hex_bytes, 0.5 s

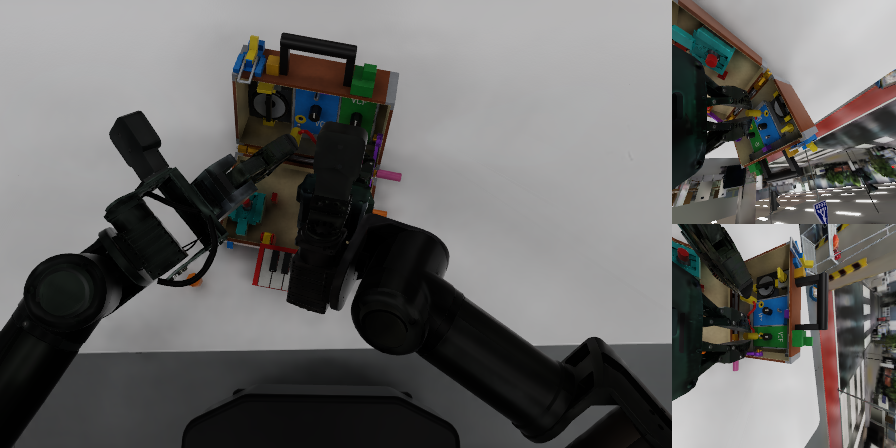R 31 768 234, 16 70 69, 98 -2 -21, 14. L -51 765 241, 56 59 59, 57 -78 25, 15. Camera 843, 2 98 17, 100 -2 0

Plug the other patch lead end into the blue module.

8098008248048067FBFFF800800800800800800FFF
